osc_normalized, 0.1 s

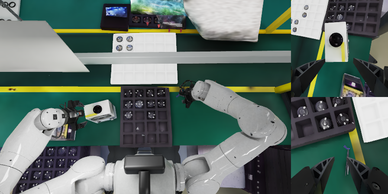R 384 -258 95, 8 20 -98, 97 -25 3, 34. L 263 330 235, 21 -25 -95, -96 -21 -16, 89. Camera 154 -1 1113, 23 0 -97, 0 -100 0

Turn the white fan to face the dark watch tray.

[0.014, -0.034, -0.009, -0.005, -0.002, -0.015, 0.23, 0.010, -0.027, 0.001, -0.004, -0.003, 0.003, -0.99]
